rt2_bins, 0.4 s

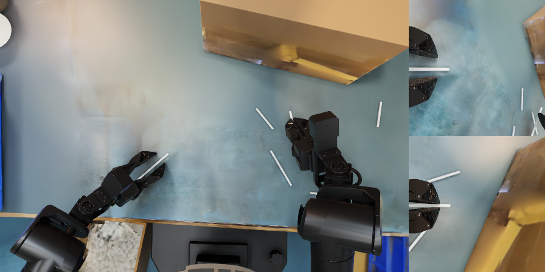R 384 -191 49, 58 15 -80, 27 -96 1, 4. L 274 170 11, 47 -53 -71, -75 -66 -1, 30. Camera 298 -3 871, 5 5 -100, 2 -100 -5

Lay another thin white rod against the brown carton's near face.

0 157 165 126 127 129 98 255 128 128 128 128 128 128 173
